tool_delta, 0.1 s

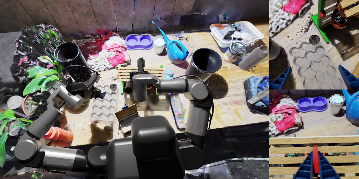R 23 858 485, 2 70 71, 100 0 -4, 10. L -243 888 380, 27 82 51, 88 0 -47, 90. Camera 1137, -2 92 39, 100 2 0

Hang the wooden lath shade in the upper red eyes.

R497500505500499500490 L500500500500500500501
